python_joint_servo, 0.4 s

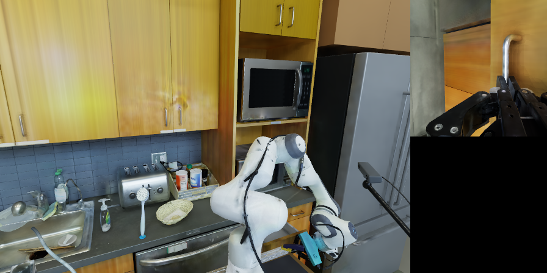R joints -53 54 -33 -119 85 109 -64, 162 -433 51, 66 22 -72, 74 -4 67, 8. Camera -545 410 899, 88 -42 -23, -43 -90 0
arm.servo_j([-0.917, 0.945, -0.575, -2.077, 1.480, 1.898, -1.110])
arm.gripper.move(0.008)

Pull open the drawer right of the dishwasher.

arm.servo_j([-0.905, 0.943, -0.593, -2.094, 1.477, 1.933, -1.123])
arm.gripper.move(0.002)
